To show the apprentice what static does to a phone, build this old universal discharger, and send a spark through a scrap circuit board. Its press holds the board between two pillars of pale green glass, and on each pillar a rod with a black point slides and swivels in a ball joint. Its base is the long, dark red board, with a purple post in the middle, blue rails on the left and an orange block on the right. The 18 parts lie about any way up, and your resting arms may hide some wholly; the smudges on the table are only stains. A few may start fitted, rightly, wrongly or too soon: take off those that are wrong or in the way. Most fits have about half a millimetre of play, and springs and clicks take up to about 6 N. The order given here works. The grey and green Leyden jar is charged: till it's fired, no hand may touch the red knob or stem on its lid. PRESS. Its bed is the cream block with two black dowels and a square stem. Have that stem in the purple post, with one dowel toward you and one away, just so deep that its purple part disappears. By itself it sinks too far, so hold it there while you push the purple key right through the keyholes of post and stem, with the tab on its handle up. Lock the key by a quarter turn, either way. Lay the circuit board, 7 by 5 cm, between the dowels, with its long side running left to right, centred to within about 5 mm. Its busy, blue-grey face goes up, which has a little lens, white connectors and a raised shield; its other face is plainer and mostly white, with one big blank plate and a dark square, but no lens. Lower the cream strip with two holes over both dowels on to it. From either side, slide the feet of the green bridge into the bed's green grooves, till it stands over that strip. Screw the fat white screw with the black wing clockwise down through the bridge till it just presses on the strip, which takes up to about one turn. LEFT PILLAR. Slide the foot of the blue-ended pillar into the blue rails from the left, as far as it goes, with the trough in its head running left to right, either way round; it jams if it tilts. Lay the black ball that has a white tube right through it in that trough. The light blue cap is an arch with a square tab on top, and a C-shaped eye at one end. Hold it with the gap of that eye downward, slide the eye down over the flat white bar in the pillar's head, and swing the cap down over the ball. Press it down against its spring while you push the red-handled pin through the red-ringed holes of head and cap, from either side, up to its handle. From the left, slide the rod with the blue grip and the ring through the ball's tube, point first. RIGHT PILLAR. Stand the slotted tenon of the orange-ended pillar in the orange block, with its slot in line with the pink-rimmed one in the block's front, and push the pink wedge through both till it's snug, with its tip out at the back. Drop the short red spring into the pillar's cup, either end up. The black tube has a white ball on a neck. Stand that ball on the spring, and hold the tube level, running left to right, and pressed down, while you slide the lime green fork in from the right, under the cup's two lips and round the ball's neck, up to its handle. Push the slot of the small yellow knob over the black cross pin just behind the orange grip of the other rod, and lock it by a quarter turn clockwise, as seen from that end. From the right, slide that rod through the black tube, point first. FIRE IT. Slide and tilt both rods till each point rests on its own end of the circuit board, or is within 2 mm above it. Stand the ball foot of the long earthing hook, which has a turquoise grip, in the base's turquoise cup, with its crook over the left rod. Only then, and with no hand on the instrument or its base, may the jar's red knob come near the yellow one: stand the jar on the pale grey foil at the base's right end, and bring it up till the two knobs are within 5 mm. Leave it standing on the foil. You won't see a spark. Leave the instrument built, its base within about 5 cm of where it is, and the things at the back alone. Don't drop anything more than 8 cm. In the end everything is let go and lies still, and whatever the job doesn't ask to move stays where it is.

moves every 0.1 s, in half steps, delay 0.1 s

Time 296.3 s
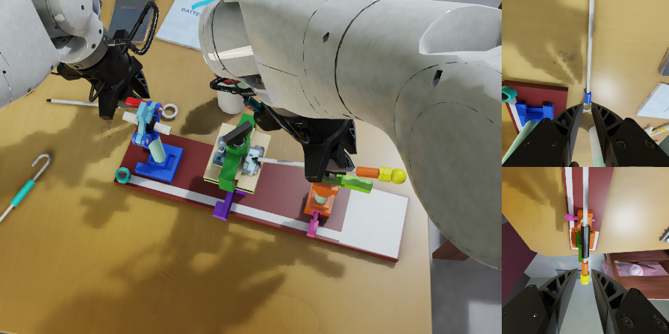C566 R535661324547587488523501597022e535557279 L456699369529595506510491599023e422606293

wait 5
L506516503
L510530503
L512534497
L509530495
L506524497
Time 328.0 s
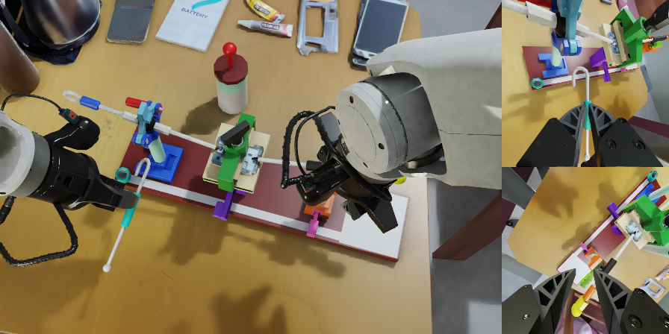C566 R530664314492599510454488588029e573541270 L461679316554584507576455452011e387593249

R499502488507480513500 L570476481503500486491
R501500490503488506500 L543484490503500490491
R501502492505490507500 L543486490501500490491
R497502492509484511500 L559482488501498488491
R499502486507480511500 L572478479503500486491
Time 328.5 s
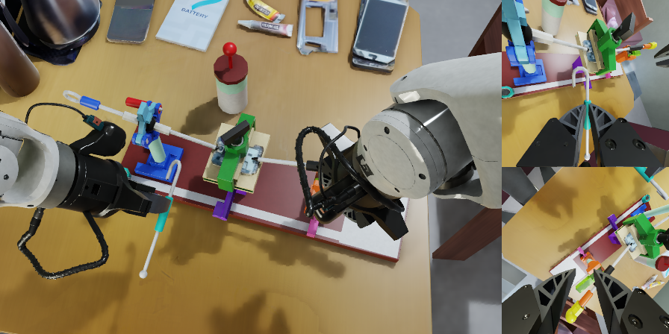C566 R528664312482597514443478579029e578541268 L474675313562578509571448453011e387593249

R501502492503488506500 L546486484503500490491
R501502494505490507500e525506494 L544488486501500490491
R497502492509484511500 L560486486501498486491
R498504484509482513500 L572482479502500484491
R501502490505490507500 L544490484501500492491
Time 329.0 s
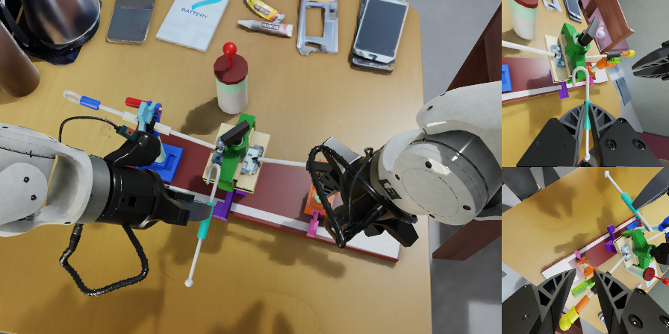C566 R528664310471594517434468568029e584542266 L488671309571570511566441453011e387594252

R499502492507490507500 L546490486501500490491
R495500491511482509500 L562488486502498484491
R500504484511482509500 L573486477502500482491
R501502492507490507500 L546492484501500490491
R499502490507488507500 L548496487501500486491
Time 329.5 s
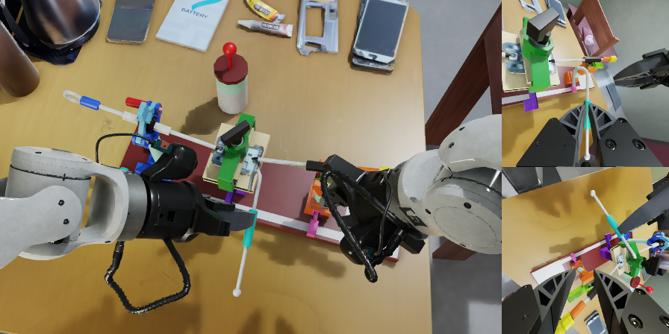C566 R527665308462590521429457555029e589543264 L502668305578561513559434453011e389595258

R497502490513482509500 L563494490502498476491
R497504486511484509500 L564498482500500476491
R498504484515482511500 L547504489502498482491e514530521
R496504483519476514500 L537504496502498482491e513532515
R498506478521476514500 L520502496499500488491
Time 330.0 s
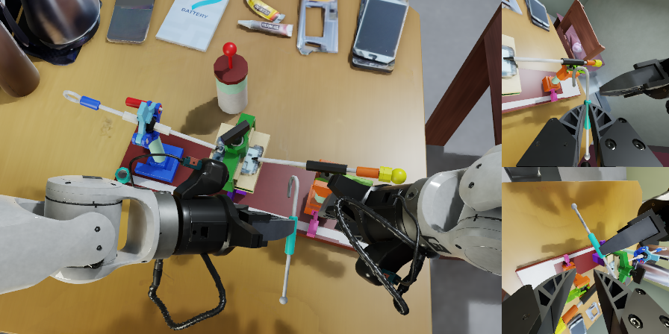C566 R525665306451583525425444536029e593545263 L515667303587546515547426452011e392599264

R496506480523476514500 L506504499
R496506478523478514500 L502498504
R498506482523478514500 L502496504
R498506480525480514500 L502496504
R498506482527480515500e527536509 L502496504
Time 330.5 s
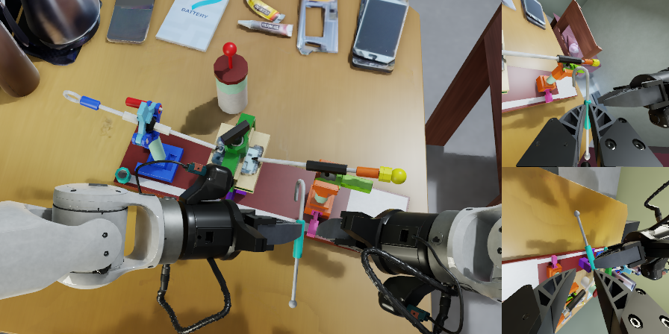C566 R524665301434569530429430504029e599551263 L517668302589543515545424453011e393602265

R496506480525482514500 L502496504
R499506486523486514500 L500498504
R501506488515490508500
R501506490514492505500
R497502492517490508500
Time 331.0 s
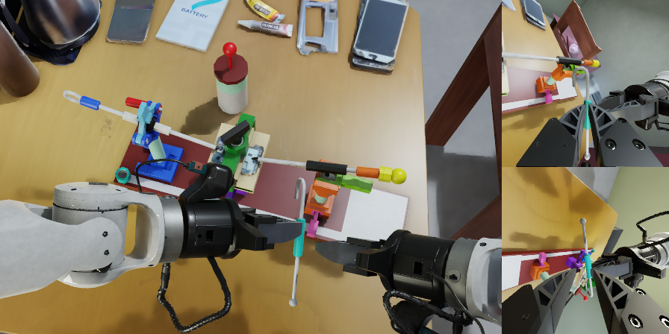C566 R522665298423555533438425479029e603558266 L517668302589543515545424453011e393602265

R499506490519490510500
R501504494511494507500
R501504492508496505500
R499502494514494505500
R501504494508496503500
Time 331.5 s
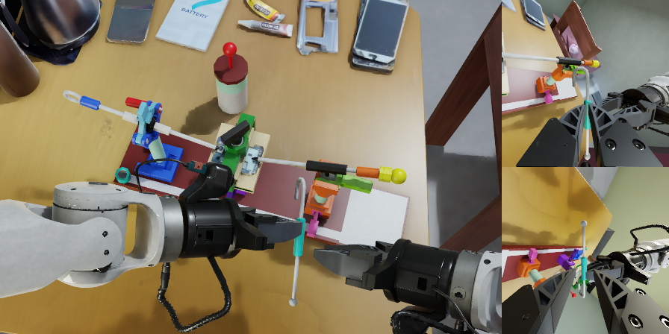C566 R521665296417545534445425464029e605564268 L517667302589543515545424453011e393602265

R502504498
hold
hold
R488508503499506492500
R477516508497508486500
R466512501495506487500
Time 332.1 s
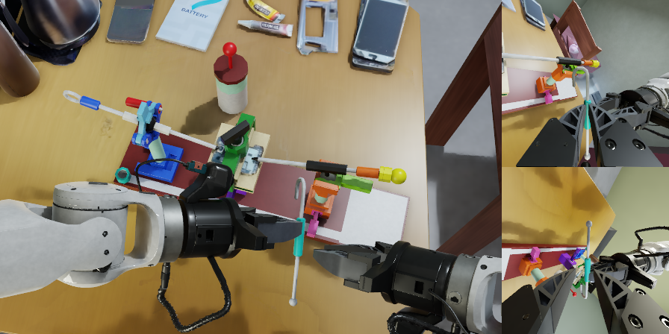C566 R521667297420547536441427464029e604565269 L517667302589543515545424453011e393602265

R474510501497504490500
R478506500499502492500
R488504501
R488504499
R490506501
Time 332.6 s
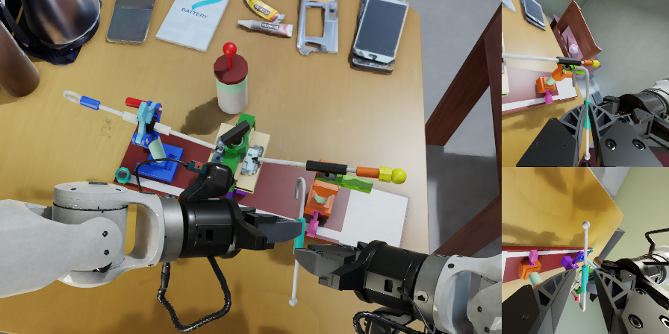C566 R516670297425553538435431468029e599564273 L517667302589543515545424453011e393602265

R489506505
R489506505
R489506505
R492506503
R496504504500500500471
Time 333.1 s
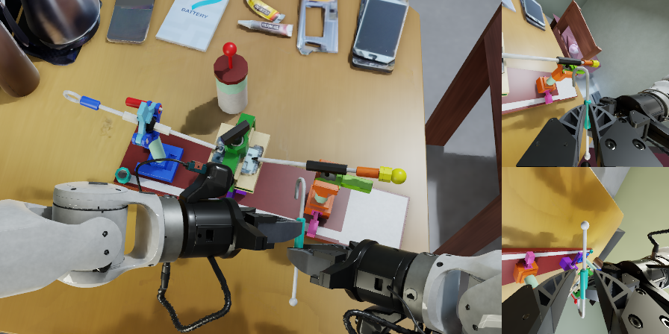C566 R514671298425554538435431468029e598566275 L517667302589543515545424453011e393602265

R498502502500500500471
R498500500500500500484
R498500500500500500490
R498500500500500500490
R498500500500500500490
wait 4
L502500500500500500514
L502500500500500500512
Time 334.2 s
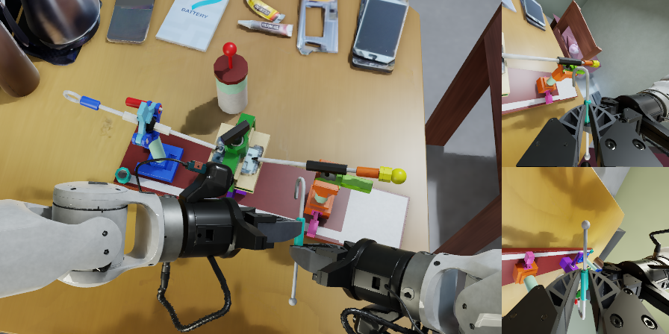C566 R514671299425554538435431468011e598567276 L517667303589543515545424453012e393602264

L500500498500500500509
L500500500
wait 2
L480490496
L460480494
R498500502506504499490 L448476495
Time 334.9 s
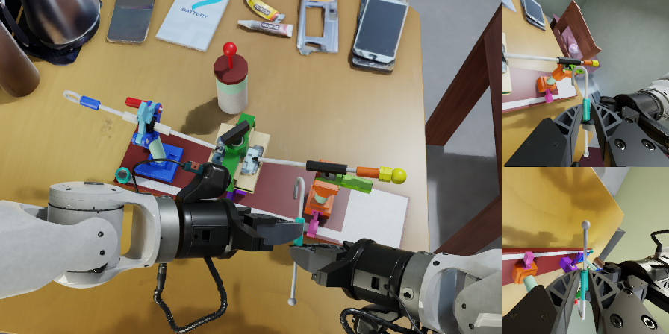C566 R513671299425553538435431468011e597567276 L515666302589543514544424453021e392601262

R496500502512508497490 L448476495
R482502502521512494490 L465470507
R471502507527514491490 L482464520
R455502506523512490490 L489448531
R447504509521510492490e490574525 L486440539
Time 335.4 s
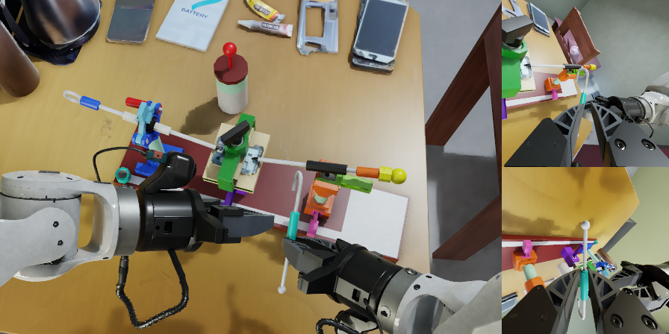C566 R510671302433549556427441464011e590573282 L506659303589543514545424453021e388596253

R449500511519508494490e519586510 L486442541
R451500525521514494490 L484444541
R439498530521514494490 L484440541
R435500524519510494490 L484442541
R433500524519508494490e432554522 L484444541
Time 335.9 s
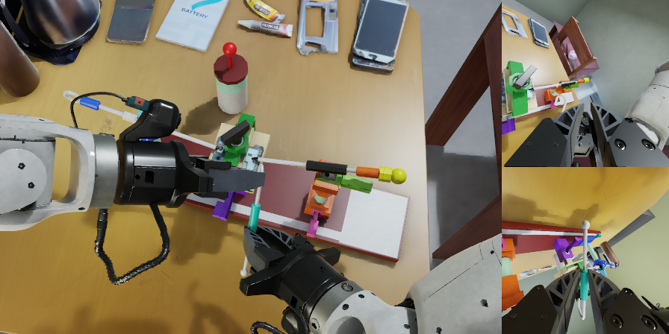C566 R498672306443543570419455462011e583591288 L503644312589543514544424453021e387593252

R431502527517510492490e426552517 L484444541
R429500527517510492490 L486442541
R427498529519510492490 L491454531
R427502529519510490490e434560498 L494466524
R427500529517510492490e449570489 L494474518
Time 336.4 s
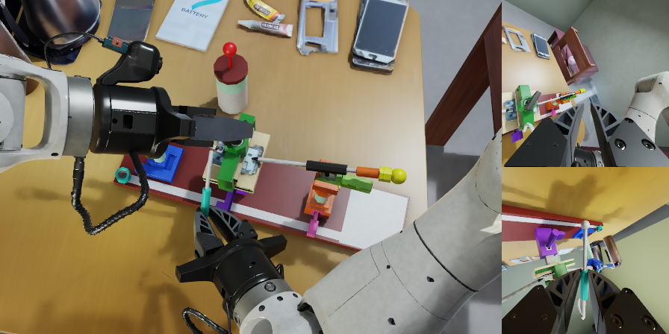C566 R481673313454535581412469464011e563602292 L500632320589543515545424453021e387592252

R437504532515516491490 L497484510
R432500534517516490490 L498494504
R435500530517514492490e438558476
R438502534517514492490e449566469
R444508537515516491490
